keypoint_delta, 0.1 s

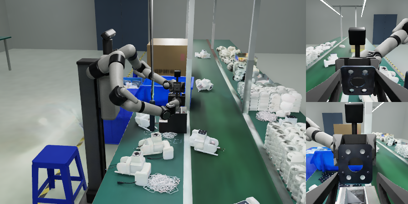R 151 577 1725, 12 -15 98, 99 1 -12, 53. L 151 546 1750, -8 -21 -97, -100 0 9, 44. Camera 870, 0 34 94, 100 0 0

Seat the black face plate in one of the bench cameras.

R499498501503502499494501500 L499499499503500500493499500
